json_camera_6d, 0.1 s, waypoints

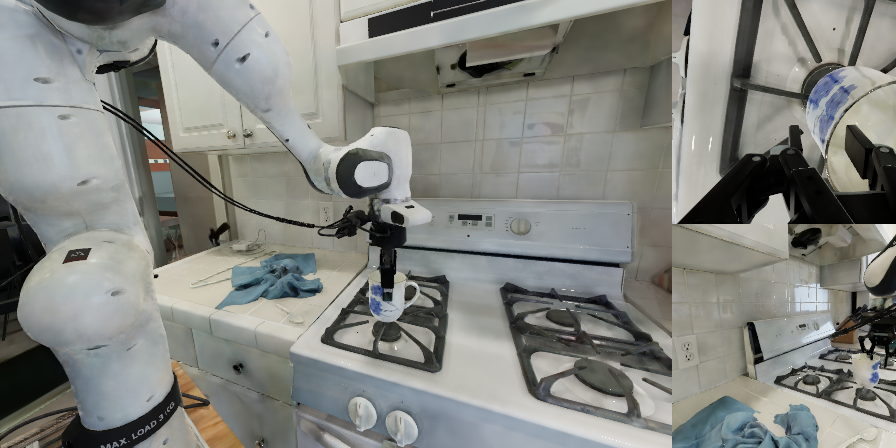R 116 151 611, 4 97 25, 21 -25 95, 34. Camera 396, -4 -97 -22
{"arm": {"position": [0.116, 0.151, 0.611], "rotation": [-0.977, -0.017, 0.213, 0.210, -0.250, 0.945], "gripper": 0.034}}

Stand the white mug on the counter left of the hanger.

{"arm": {"position": [0.113, 0.155, 0.611], "rotation": [-0.976, -0.019, 0.217, 0.215, -0.254, 0.943], "gripper": 0.033}}
